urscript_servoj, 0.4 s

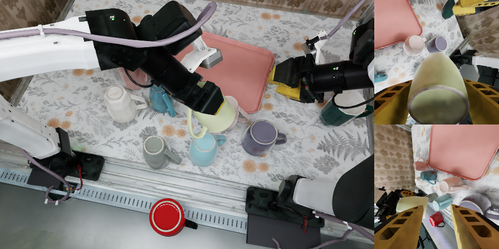R joints -10 76 67 -77 -50 -8, 236 -207 216, 14 75 -64, 9 -66 -75, 45. L joints -62 85 77 -46 19 -34, 151 -50 223, 0 -64 -77, -51 -66 55, 76. Camera -119 -67 701, 40 8 -91, 20 -98 0
servoj([-0.1766, 1.3307, 1.1663, -1.3442, -0.8785, -0.1358]) # right
rq_move(132) # right
servoj([-1.0769, 1.4794, 1.3433, -0.8110, 0.3370, -0.5928]) # left
rq_move(46) # left

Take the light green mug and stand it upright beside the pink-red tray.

servoj([-0.0517, 1.1236, 0.9322, -0.9257, -1.1838, 0.2553]) # right
rq_move(129) # right
servoj([-0.9249, 1.3502, 1.1574, -0.5039, 0.5817, -0.8137]) # left
rq_move(159) # left
